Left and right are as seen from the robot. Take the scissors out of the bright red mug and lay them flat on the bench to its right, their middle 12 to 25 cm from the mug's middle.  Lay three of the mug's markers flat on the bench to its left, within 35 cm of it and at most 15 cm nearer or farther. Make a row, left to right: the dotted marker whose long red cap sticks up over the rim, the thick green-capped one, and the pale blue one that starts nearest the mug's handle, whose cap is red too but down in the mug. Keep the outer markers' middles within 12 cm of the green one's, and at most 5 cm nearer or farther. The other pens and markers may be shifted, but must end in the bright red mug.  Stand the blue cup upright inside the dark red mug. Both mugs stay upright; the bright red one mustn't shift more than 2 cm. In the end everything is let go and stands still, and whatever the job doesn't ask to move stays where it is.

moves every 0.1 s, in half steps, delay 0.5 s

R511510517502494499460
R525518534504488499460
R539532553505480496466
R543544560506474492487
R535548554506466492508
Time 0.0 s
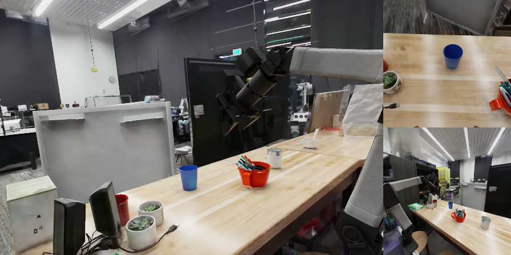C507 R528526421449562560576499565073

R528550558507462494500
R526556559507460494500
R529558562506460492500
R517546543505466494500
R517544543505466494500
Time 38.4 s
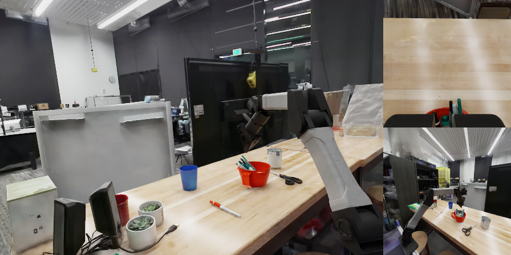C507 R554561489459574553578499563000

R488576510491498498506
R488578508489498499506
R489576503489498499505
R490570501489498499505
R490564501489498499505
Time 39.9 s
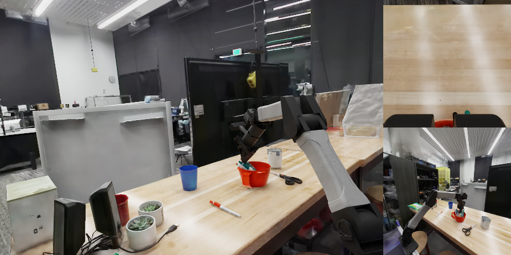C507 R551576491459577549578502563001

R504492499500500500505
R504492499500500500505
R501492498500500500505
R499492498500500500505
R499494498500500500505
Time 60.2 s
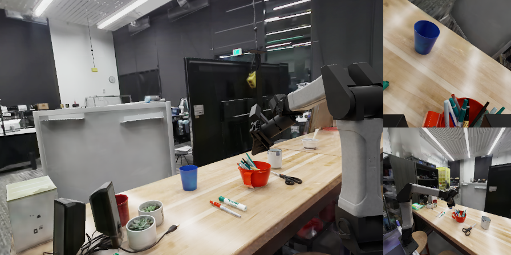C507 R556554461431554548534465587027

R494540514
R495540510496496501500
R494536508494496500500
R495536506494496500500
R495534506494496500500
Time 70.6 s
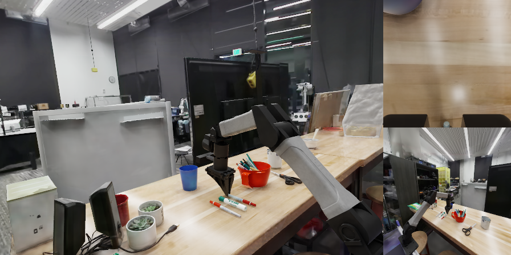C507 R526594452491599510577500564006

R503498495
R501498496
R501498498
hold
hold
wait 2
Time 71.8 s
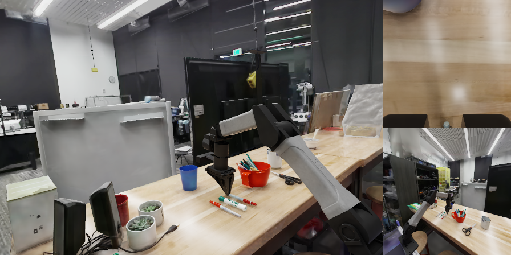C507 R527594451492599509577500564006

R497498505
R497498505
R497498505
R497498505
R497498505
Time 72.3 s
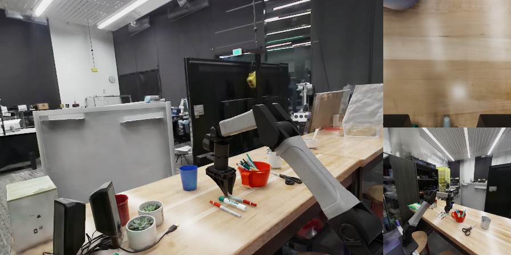C507 R527593451493599508577501564023

R497498505
R497498505
hold
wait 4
R500480500
R500458500
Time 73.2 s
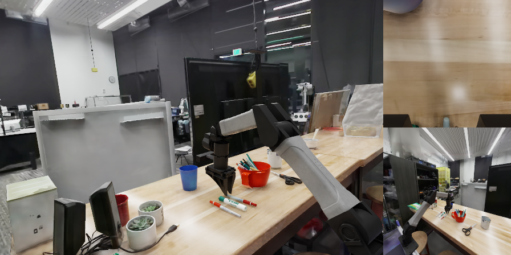C507 R527593451492599509577500564023

R495440504507502508500
R491438505512502513500
R487444506518502520500
R480444516526504525500
R472448525532504530500
R465452536535504533500
R460454541536504535500
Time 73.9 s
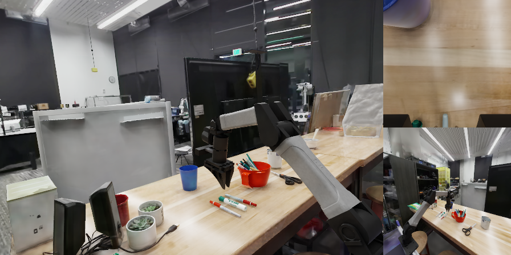C507 R525585454488598515577499564023

R459454544538504537500
R456456547538502537500
R454454547538502537500
R451456552539502539500
R450460555541502538500
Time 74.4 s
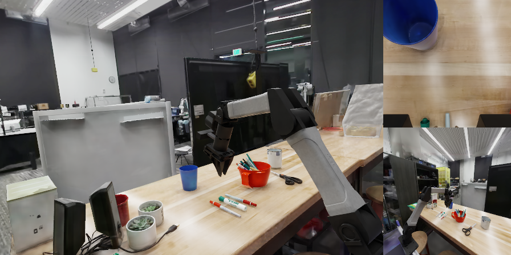C507 R521572457473590534578500562023

R448466555541502538500
R446468556540502536500
R456476542529502529500
R457480538527502527500
R460484535526500525500
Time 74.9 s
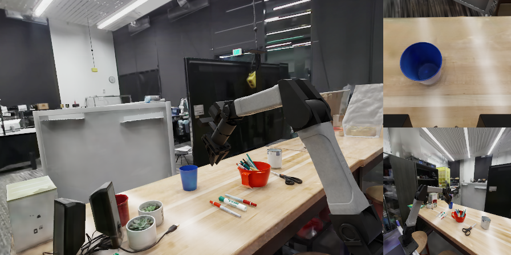C507 R514564464456572554579502561023

R465494529524500524500
R470504526517500516500
R475512520509500510500
R479520519504498505500
R482536516
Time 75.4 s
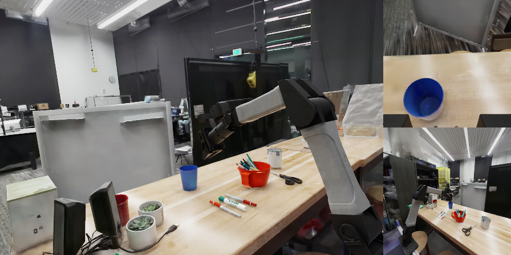C507 R507559473447551568580503560023

R484546517
R482550518493500498500
R484546515
R487540512
R490536507
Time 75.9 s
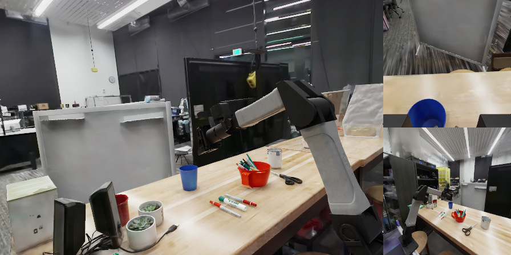C507 R503556477443540572580504560023

R491536505
R493536504
R493538504
R493538504
R495536504
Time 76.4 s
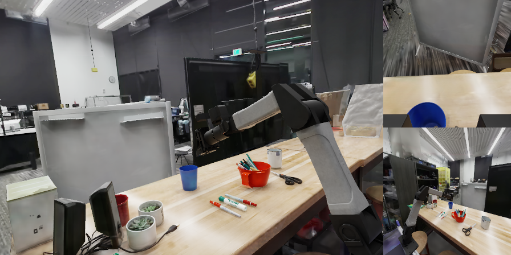C507 R501558478443540572580504560023

R498524501
R500508500
hold
R500496500
R502496499
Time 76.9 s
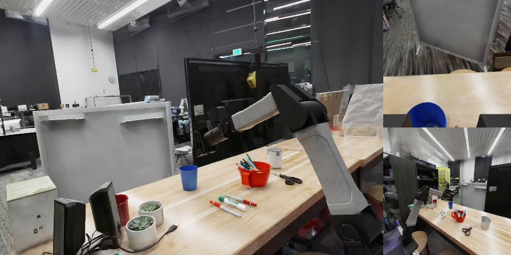C507 R500561479444542571580505560023

R500496500
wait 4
R492510509
R482522518
R482522518
R481532520
R482536518
R486526517
R488524514
R489520512
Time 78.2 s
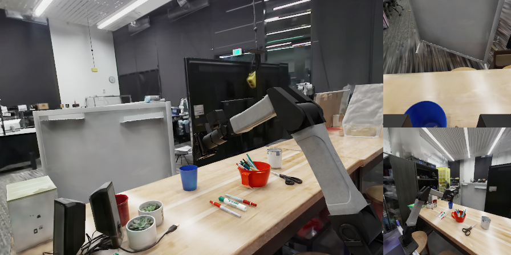C507 R499563481443541571579505561023

R489520514
R489522514
R491524513
R491526513
R493522511
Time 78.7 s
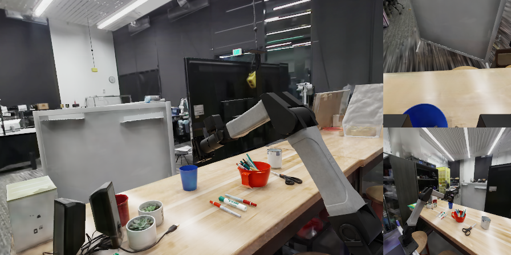C507 R497568483443542570579505561023

R494516508
R495512506
R498508507
R498508507
R500510506
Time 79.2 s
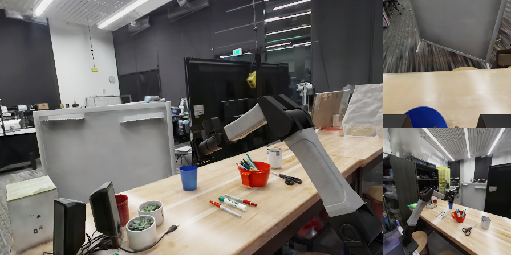C507 R495571484443542570579505561023

R499510504
R501510502
R500506500
hold
hold
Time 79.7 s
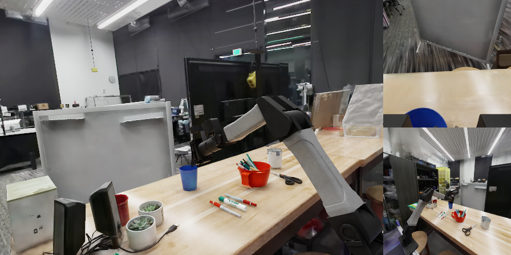C507 R494571485443542571579505561023

hold
R500498500502498499477
R500498500502498499477
R500498500500498500488
hold
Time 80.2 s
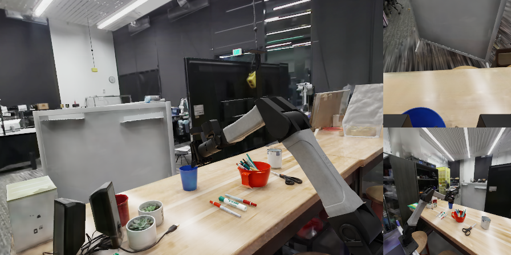C507 R495572485444542571579505560023

hold
hold
hold
hold
hold
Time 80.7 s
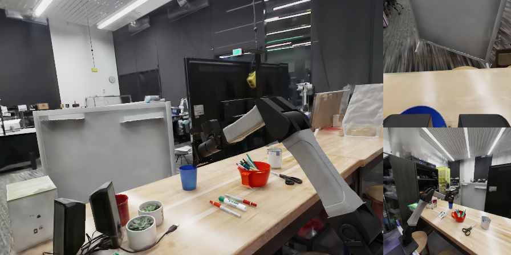C507 R495572485443542571579505561003

hold
hold
hold
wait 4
R499482498
R499464496
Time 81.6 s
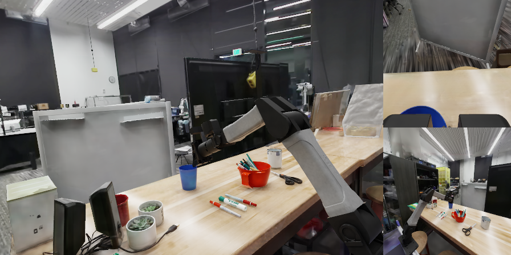C507 R494572485443542571579505561003

R492444486502498501498
R489428476502494501498
R474410449502488501498
R461384426503482503498
R447362407506476505498
R458376429509480508498
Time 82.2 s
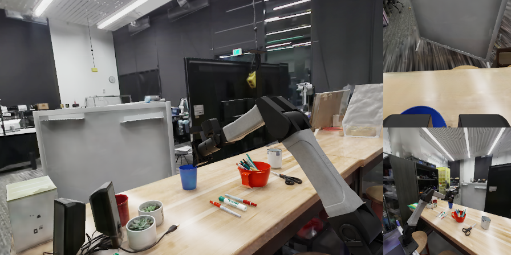C507 R494571485443543570579505561003

R459384425508480506498
R463416425505482503498
R459440420500484500498
R456448417500484500498
R447452414502482501498
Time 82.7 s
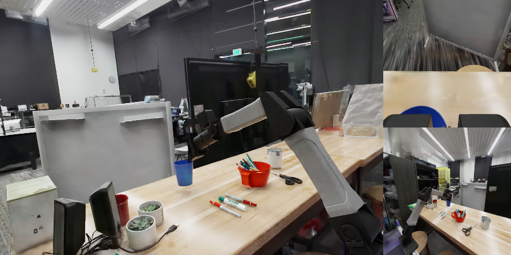C507 R486558474436544563572505569003

R448450415503482503498
R449448419506484507498
R450448423506486507498
R450448423507486508498
R450452425506486507498
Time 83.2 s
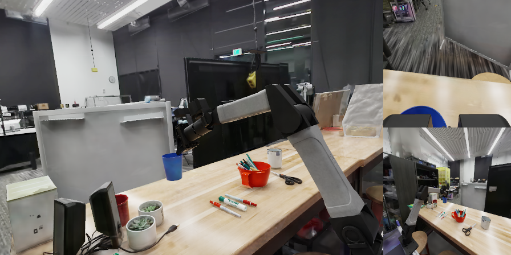C507 R476552461430545555564505577003

R451454427506488507498
R452452429504488507498
R450454429504488507498
R451460433504490507498
R456472442504492505498
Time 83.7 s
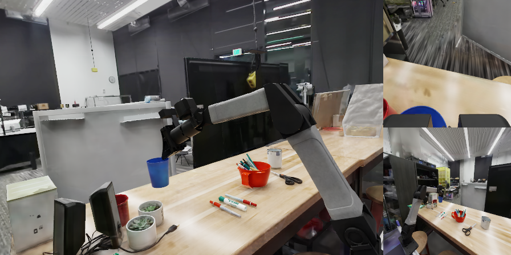C507 R464551446423546545553505585003

R463486453501494504498
R471492465
R479500479498500501498
R483506484
R485508486498500499498
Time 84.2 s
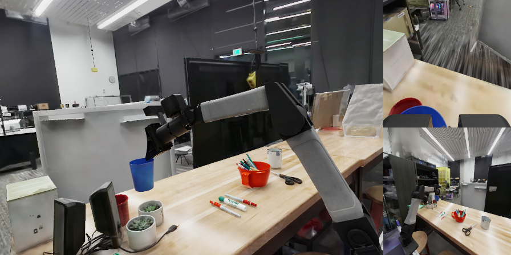C507 R453546431417542537543504590003

R487508485
R487506483
R487504483498500499498
R487504485
R488504487
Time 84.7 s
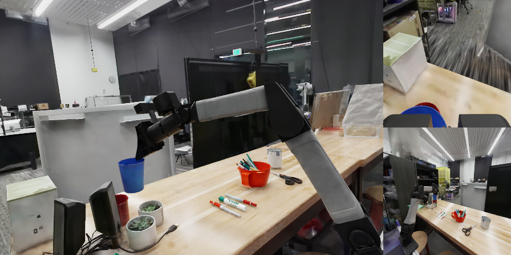C507 R448544425415541534539504592003

R493504492
R496506495
R498506499
R498506501
R498504501
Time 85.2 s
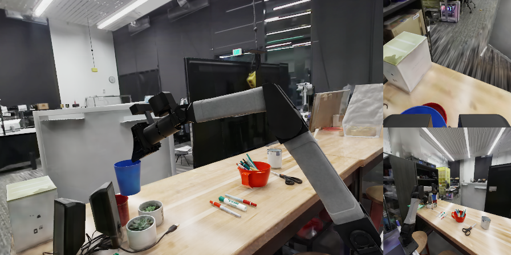C507 R445544422415541532537504593003

R498504501
hold
hold
hold
hold
hold
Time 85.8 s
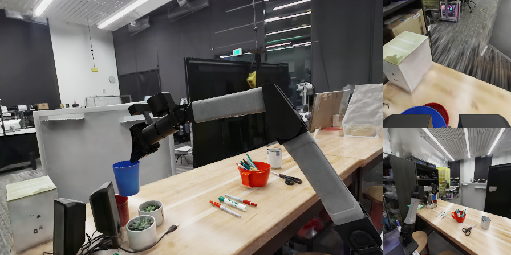C507 R445545422415542533538504593003

hold
R475502507501498502498
R451504517501498504498
R430508523502498506498
R427516522501498504498
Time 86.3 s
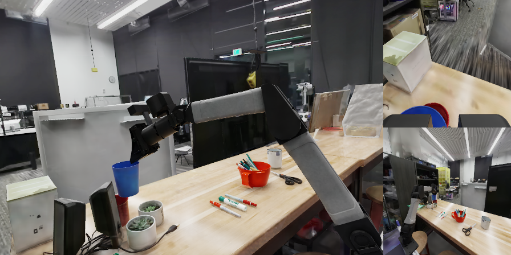C507 R445545422416542533539505592003

R450528513
R473534506
R494540500
R498538501
R499544502499500498498
R499550502
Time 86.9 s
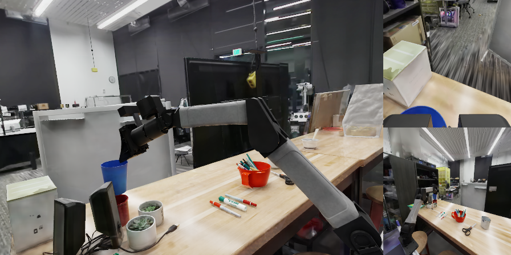C507 R431546426413537533538505592003

R497546503500500500498
R495544504502500499498
R495528504
R493532504
R494538502
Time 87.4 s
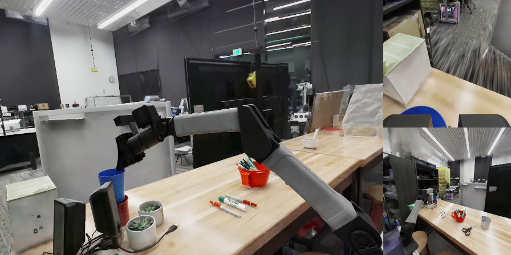C507 R431555426415542532538505592003

R496544501
R498542501
R496532501
R494526502
R497528503
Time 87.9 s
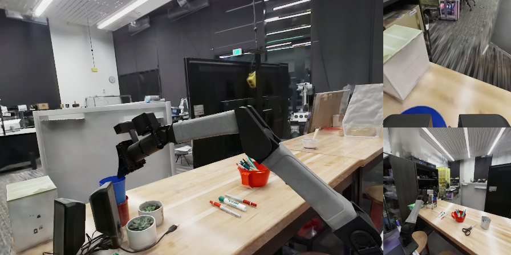C507 R431560427415542533538505592003

R496530501
R498532501
R498526501
R499522502
R501518502
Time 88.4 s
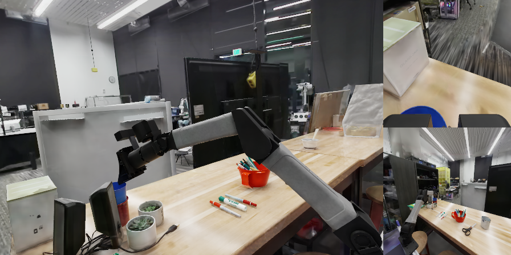C507 R431564427415542533538505592003

R501516502
R501516502
R501514502
R501512502
R501508502
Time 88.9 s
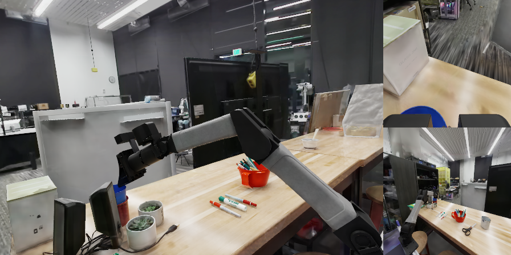C507 R430567426415542533538505592003

hold
hold
hold
hold
R500500500499498498524
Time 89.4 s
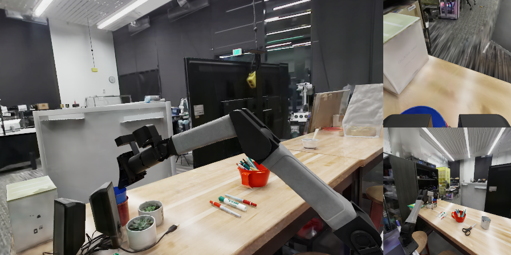C507 R430568426415542533538505592003

R501500502499498498524
R500500500499498498521
hold
hold
R500494500
R500494500
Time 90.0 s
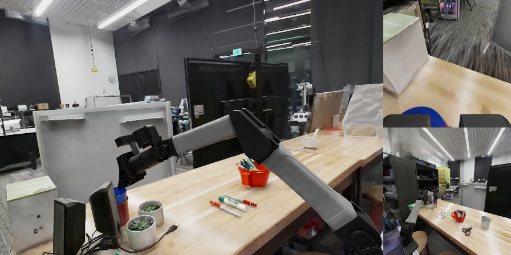C507 R430569426415542533538505592026

hold
R501502498
R503508497
R503508497
R502506499
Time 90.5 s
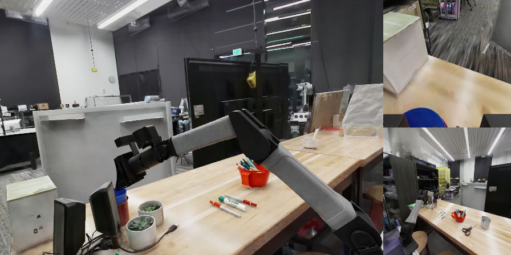C507 R430568427415541533538504593026

R502504499
R502504499
R501504498
R502504499
R502504499
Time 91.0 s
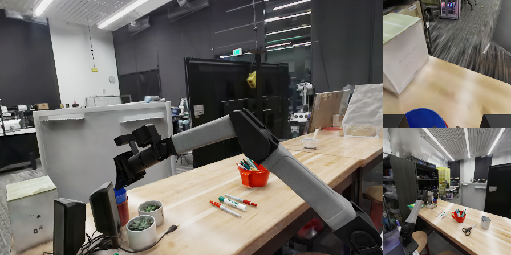C507 R430568426415542532537505593026

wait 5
R499496502
R498496501
R498496501
R498496501
R499496502
R499496502
R498496501
R498496501
R498496501
R498496501
R498496501
R502480499
R506462498
R515446495
R522432491
R546416478
R567394467
R593376455502500508500
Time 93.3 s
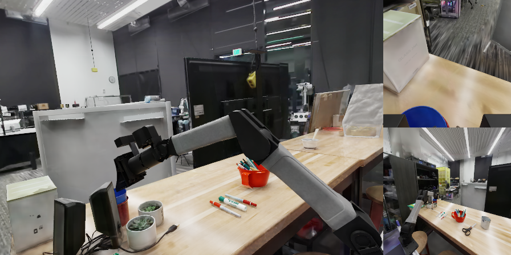C507 R431569426416543532537505593026

R603366453505500509500
R593382455505500509500
R579406464502500508500
R552446478
R533482486
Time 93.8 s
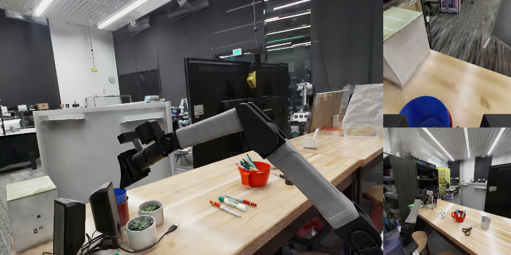C507 R439563422417546531537505593026

R521500494
R519504494496500495500
R517498495
R515494495
R513492496
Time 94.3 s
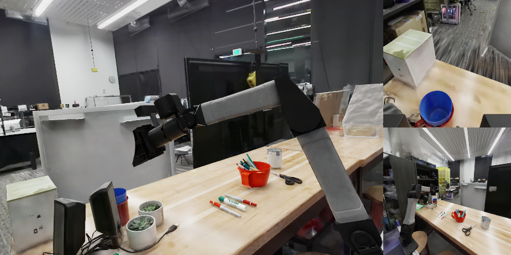C507 R450545416414539533537504593026

R511488497
R508484498
R504484499
R500492500
hold
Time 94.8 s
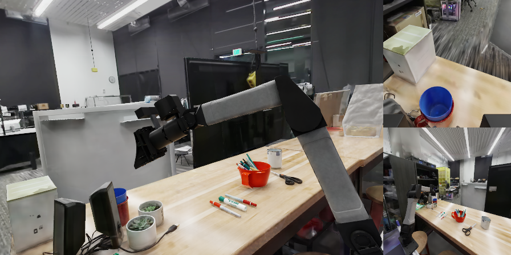C507 R452548416415543532537505593026

R496506501
R496504501
R496506501
R496504501
R498504501
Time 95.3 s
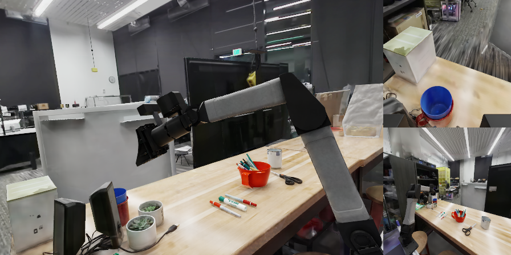C507 R453545415415542532537505593026

R498504501
R498504501
R498504501
R498504501
R498504501
R498504501
R498504501
R498504501
R498504501
R498504501
R498504501
R498504501
R498504501
R498504501
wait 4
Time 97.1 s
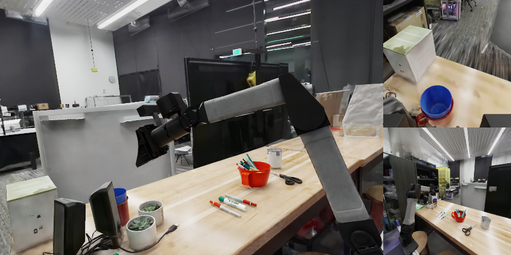C507 R453546415415542532537505593026

done
